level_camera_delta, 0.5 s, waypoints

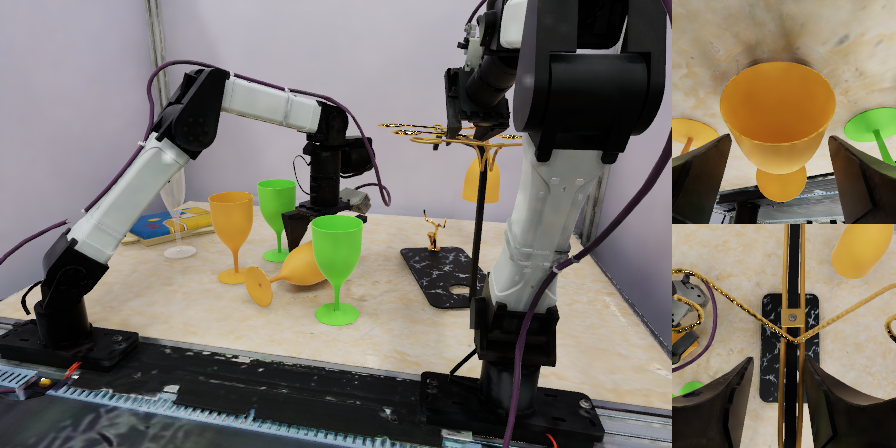R 222 115 798, -11 54 84, 99 5 10, 43. L -47 337 808, -2 100 0, 74 1 -67, 87. Camera 403, 0 33 94, 100 0 0

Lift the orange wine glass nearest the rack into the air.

R510456497501504496540 L501524502501501497499
